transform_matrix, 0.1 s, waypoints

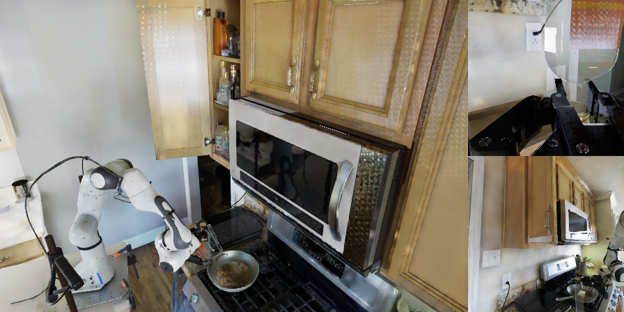R 560 -82 228, 68 72 -9, -73 69 1, 25. Camera 268 -1373 1243, 31 86 -41, 94 -35 -1
matrix: -0.071 -0.728 0.682 0.560 -0.063 0.686 0.725 -0.082 -0.996 0.009 -0.094 0.228; gripper: 0.025

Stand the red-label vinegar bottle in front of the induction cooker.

matrix: -0.070 -0.721 0.689 0.564 -0.073 0.693 0.717 -0.086 -0.995 0.000 -0.101 0.222; gripper: 0.000
